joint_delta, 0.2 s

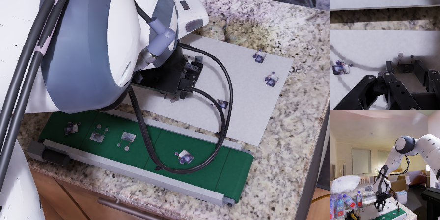R joints -3 32 0 -122 -3 153 18, 568 -26 16, -1 -2 -100, 30 95 -2, 39. Camera 9 -204 863, 51 19 -84, 10 -98 -16

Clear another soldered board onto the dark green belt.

R492506508507515503480499
